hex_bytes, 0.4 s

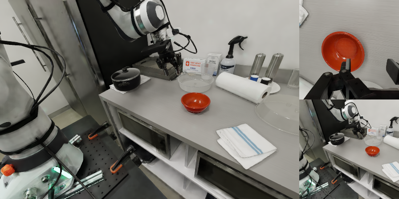R 85 270 614, 24 97 -9, -77 24 58, 57. Camera 510, -7 56 83, 99 12 0

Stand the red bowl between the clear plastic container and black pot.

6E58C3BBD90985F70C698
